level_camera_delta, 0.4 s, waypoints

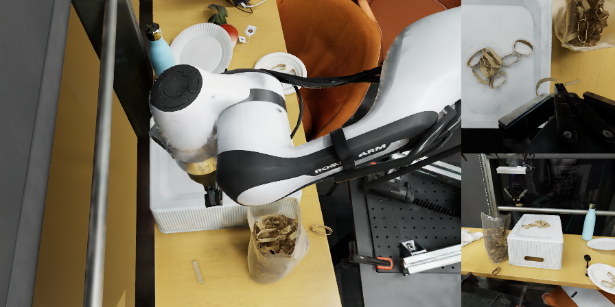R -36 708 270, 10 99 -1, 12 -2 -99, 2. Camera 985, -1 90 44, 100 1 0

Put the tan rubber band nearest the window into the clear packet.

R570496467502514493498
